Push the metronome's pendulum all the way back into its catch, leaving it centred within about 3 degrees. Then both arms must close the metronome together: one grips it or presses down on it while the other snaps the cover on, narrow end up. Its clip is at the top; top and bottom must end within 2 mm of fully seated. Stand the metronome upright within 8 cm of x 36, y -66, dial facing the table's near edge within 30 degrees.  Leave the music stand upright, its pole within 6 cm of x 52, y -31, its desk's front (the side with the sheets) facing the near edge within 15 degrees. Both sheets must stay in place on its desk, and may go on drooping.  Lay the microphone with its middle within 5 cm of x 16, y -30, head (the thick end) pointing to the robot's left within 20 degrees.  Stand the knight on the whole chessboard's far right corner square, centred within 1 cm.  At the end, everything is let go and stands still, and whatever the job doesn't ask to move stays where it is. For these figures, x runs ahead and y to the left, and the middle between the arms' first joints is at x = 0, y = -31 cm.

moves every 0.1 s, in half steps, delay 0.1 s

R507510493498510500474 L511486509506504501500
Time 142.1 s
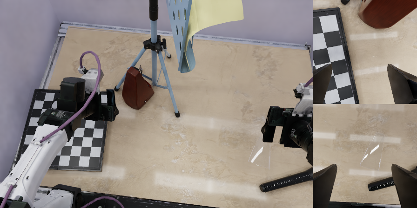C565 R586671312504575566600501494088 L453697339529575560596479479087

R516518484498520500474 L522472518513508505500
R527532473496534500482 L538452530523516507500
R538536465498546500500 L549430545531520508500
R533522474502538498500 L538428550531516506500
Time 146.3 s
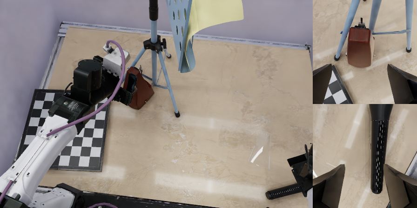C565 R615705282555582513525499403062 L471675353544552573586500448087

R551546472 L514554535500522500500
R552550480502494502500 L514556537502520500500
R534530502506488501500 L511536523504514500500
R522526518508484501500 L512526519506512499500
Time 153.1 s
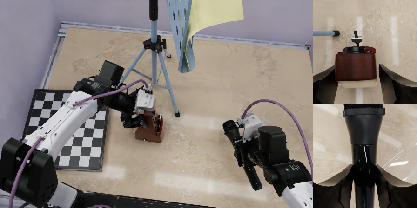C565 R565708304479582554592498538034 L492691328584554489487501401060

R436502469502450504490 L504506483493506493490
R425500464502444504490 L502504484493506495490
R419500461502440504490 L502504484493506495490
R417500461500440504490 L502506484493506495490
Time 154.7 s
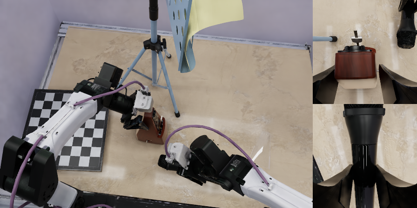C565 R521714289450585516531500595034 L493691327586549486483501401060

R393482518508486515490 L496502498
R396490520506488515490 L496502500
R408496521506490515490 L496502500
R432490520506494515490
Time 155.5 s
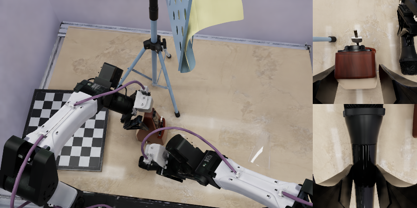C565 R506719291446583512522500598034 L493691326586549485483500401060

R486514498501496508490 L496502502
R489514495501496506490
R493514493500496504490
R493514493
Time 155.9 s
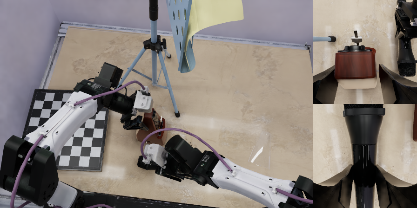C565 R506722291447584512522500598034 L492691326586550485483500401060

R493514493498496504490
R495514493
R491510495
R491504495500496504490
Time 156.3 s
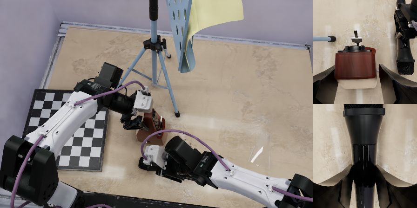C565 R506724291447584512522500598034 L492691326585550485483500401060

R491504495
R493504495
R491502495
R493502495
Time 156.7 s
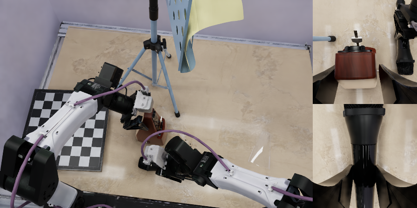C565 R506724291447584512522500598034 L492691326585550485483500401060

R493502495
R495502495
R497502494
R499502494
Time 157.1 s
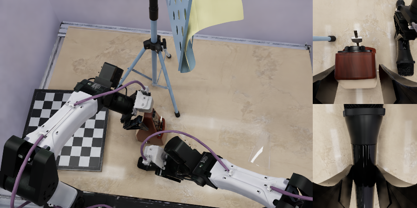C565 R506724291446584512521500598034 L492691326585550485483500401060

R499502494
R499502494
R499502494
R499500494
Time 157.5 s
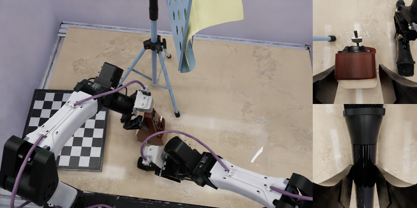C565 R505724291446583512521500598034 L492691326585550485483500401060

R502502496
R502502496
R502502496
R502502496
R502502496
R504500496498500500522
R504500498498500500522
R504500498498500500521
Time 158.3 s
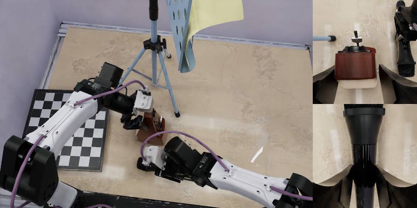C565 R505725290445583510520501598053 L492691326585550485483500401060

R500494504
R501466508
R501438508
R499412512504502504500
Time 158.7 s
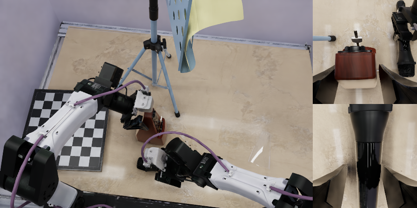C565 R506725288446584508519503598055 L492691326585550485483500401060

R495388523507502509500
R502398534508502519500
R513420541507502523500
R524434554508500533500
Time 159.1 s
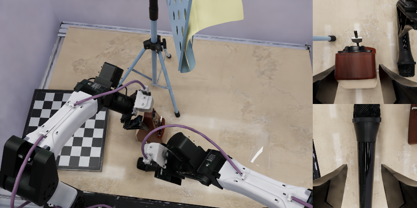C565 R505711292439579511519501598055 L492691326585550485483500401060

R523436562509498541500
R521436562512494551500
R512428565515492557500
R506422568517490560500
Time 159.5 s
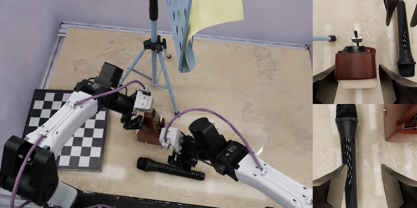C565 R511704302426566515523504597055 L492691326585550485483500401060

R502416568520488564500
R504412568522488564500
R506412566522488564500
R505414564520488564500
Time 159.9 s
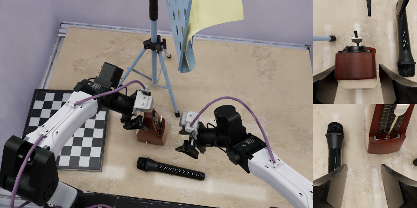C565 R514694312411541518521503598055 L492691326585550485483500401060

R507420562515488563500
R508432551512490553500
R507434543513492547500
R503444526512494531500
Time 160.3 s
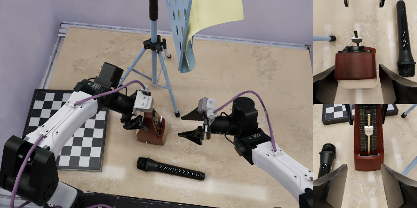C565 R515687321403515517518504598055 L492691326585550485483500401060

R502458514508496519500
R503472508505498511500
R505484507503500506500
R505492509
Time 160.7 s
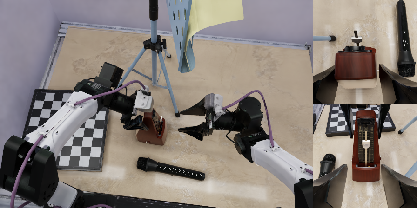C565 R514682322401507514514501599055 L492691326585550485483500401060

R507498511
R505500511
R503500508
R501500506
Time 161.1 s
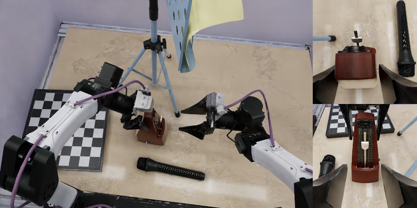C565 R515682322401506514514502599055 L492691326585550485483500401060

R500498504
R500498504
R500498504
R500498504
R500498504
R500498504
R500498504
R500498504
hold
R500498502500502500460
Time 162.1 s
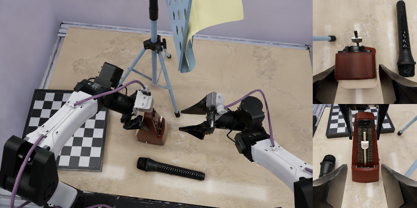C565 R515682322401506514515502599055 L492691326585550485483500401060

R500498502500500500460
R500498502500500500460
R500498500500500500484
R500498500500500500490
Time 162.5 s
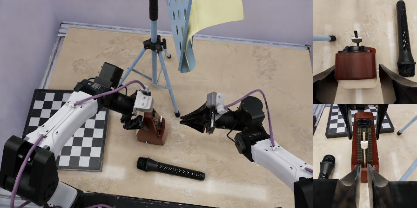C565 R515682323401506515515502599000 L492691326585550485483500401060

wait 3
R478510505
R459522509
R437532511
R423536511
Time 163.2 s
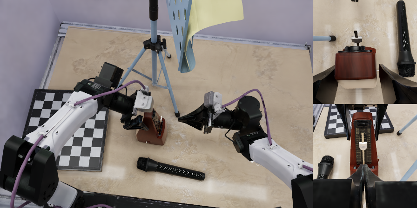C565 R511685323401507514514503599000 L492691326585550485483500401060

R429520512
R437502515506502503500
R451490514509504505500
R459488513507504505500
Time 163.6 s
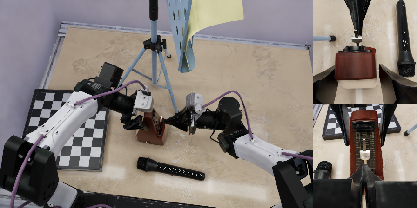C565 R501689325401508513514504599000 L492691326585550485483500401060

R465494508504502504500
R466496506
R474496503
R482496500
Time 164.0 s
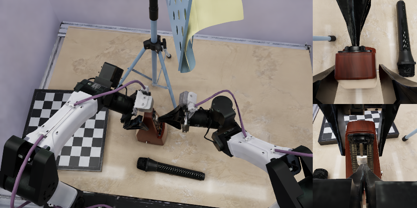C565 R498689326401508515515503599000 L492691326585550485483500401060

R484496498
R483496496
R499496494
R511494493
R519494490
R521494490
R527494489
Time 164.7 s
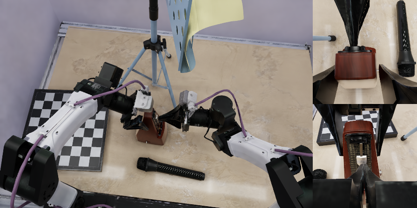C565 R499689327402508516517503599000 L492691326585550485483500401060

R528494483
R530494478504496502500
R529492474504494502500
R527490475504494502500
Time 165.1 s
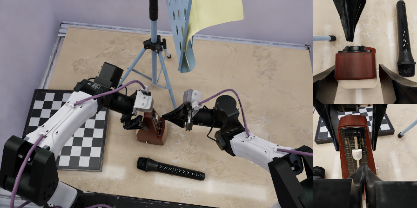C565 R502689328402508518518504598000 L492691326585550485483500401060

R526490477504494502500
R520494478504494502500
R515496476504494502500
R511498477502494502500
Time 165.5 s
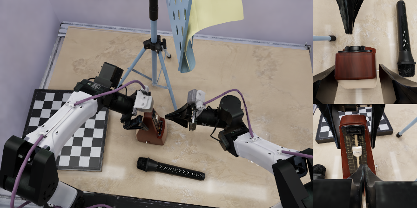C565 R504688328402507518518503598000 L492691326585550485483500401060

R510498479504494502500
R510494481504494502500
R510496481504494502500
R508494483
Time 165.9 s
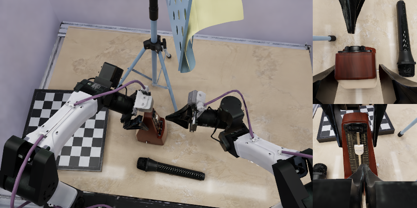C565 R505689326402507516517504599000 L492691326585550485483500401060

R505494489
R501496494
hold
R502504500
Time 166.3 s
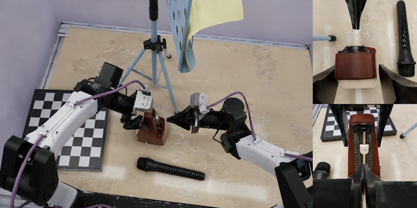C565 R505687325401506514515502599000 L492691326585550485483500401060

hold
hold
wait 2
R528502497498504498540
R554502494498506496540
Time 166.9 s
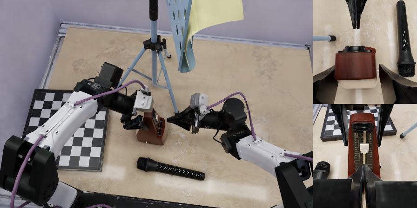C565 R506688324401506515515502599007 L492691326585550485483500401060

R570504492497514488540
R572506494496520482540
R563518491489528473536
R561536491482534468522
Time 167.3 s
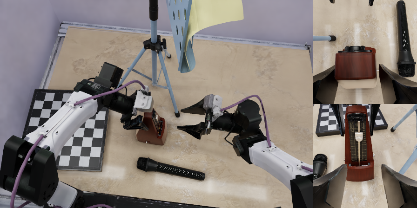C565 R517684324403509523523497597076 L492691326585550485483500401060

R566552496476544463500
R572562500471548459500
R576568499467550460500
R580566499467550460500
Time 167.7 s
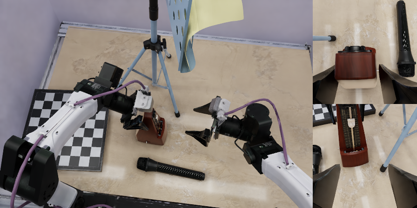C565 R525686323412524540541497591077 L492691326585550485483500401060

R583564500465552460500
R582560499463552462500
R584554498463552462500
R585544500466552464500
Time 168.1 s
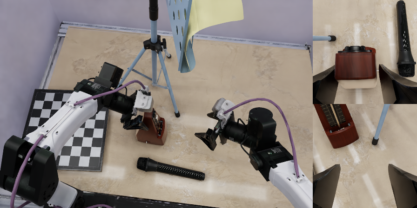C565 R536693322428544553560501580077 L492691326585550485483500401060

R585532502466552468500
R583522504468552469500
R583520502465554474500
R582520499465554474500
